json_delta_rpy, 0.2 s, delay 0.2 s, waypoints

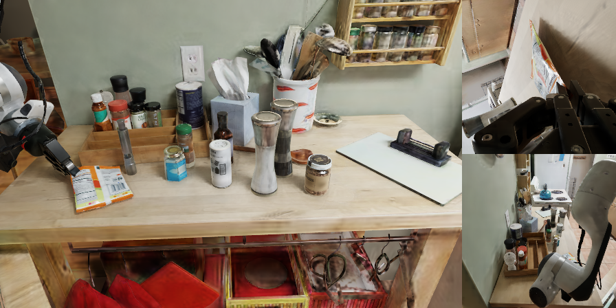R 290 178 36, 31 -82 -49, 7 53 -85, 11. Camera 183 -575 460, 54 68 -50, 77 -63 -3

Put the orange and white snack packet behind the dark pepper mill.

{"arm": {"position": {"x": -1.5, "y": 1.3, "z": 0.0}, "rotation": {"roll": -0.1, "pitch": 0.6, "yaw": -0.7}, "grip": 0.00}}
